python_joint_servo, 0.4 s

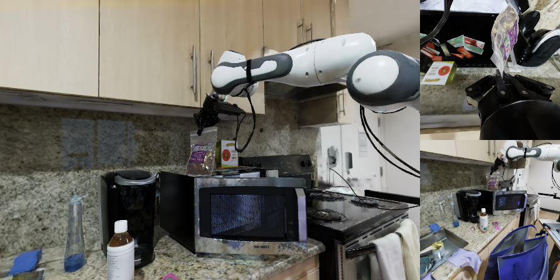R joints -20 20 3 -67 -4 126 6, 763 -254 465, 57 -23 -79, 37 93 -1, 7. Camera 290 522 395, 48 -87 4, -88 -48 -1
arm.servo_j([-0.353, 0.352, 0.050, -1.169, -0.071, 2.198, 0.111])
arm.gripper.move(0.007)

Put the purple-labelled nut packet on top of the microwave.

arm.servo_j([-0.305, 0.360, 0.020, -1.151, -0.194, 2.229, 0.158])
arm.gripper.move(0.000)
